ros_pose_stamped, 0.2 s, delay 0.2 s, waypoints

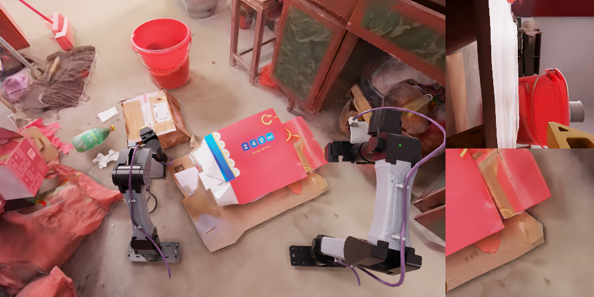R 274 -354 318, 47 0 -88, 0 -100 0, 93. L 495 418 125, 83 56 1, 0 -1 100, 31. Camera -115 21 966, 53 3 -85, 3 -100 -2
right_pose: {position: {x: 0.2744, y: -0.3544, z: 0.3179}, orientation: {x: 0.971, y: 0.001, z: 0.240, w: 0.001}}
right_gripper: {position: 0.0930}
left_pose: {position: {x: 0.4954, y: 0.4176, z: 0.1246}, orientation: {x: 0.332, y: 0.622, z: 0.626, w: 0.332}}
left_gripper: {position: 0.0306}

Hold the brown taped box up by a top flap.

left_pose: {position: {x: 0.5079, y: 0.4249, z: 0.1189}, orientation: {x: 0.347, y: 0.626, z: 0.616, w: 0.331}}
left_gripper: {position: 0.0299}
